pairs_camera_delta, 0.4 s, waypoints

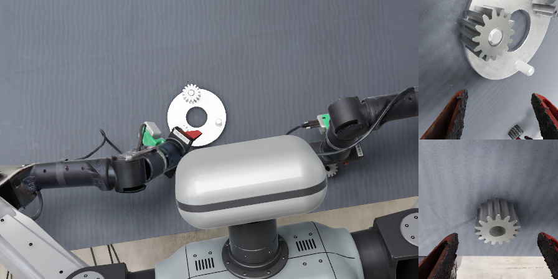R 271 59 1274, 4 41 91, 99 -15 2, 64. L -38 13 1268, 48 -24 84, 44 -77 -47, 55. Camera 1314, 0 -17 -99

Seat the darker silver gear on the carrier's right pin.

R: position x=-1 y=+4 z=+23 rotation rx=-0.2 ry=-0.3 rz=-0.1 grip=-2 | L: position x=+0 y=+0 z=+0
